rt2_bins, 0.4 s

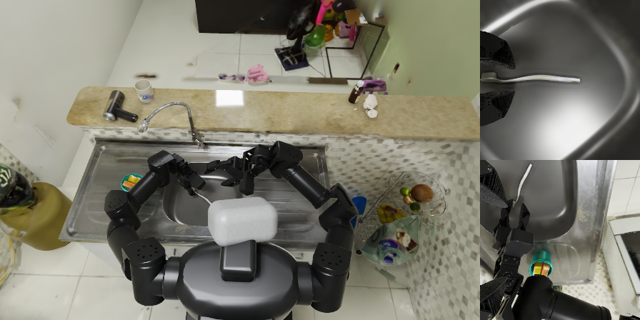R 432 124 324, 0 76 -65, 6 65 76, 92. L 515 223 68, -1 -22 -97, -76 63 -14, 28. Camera -172 -10 1349, 57 2 -82, 4 -100 0

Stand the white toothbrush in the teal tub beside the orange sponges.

0 128 128 128 128 128 128 0 129 120 98 128 128 128 174
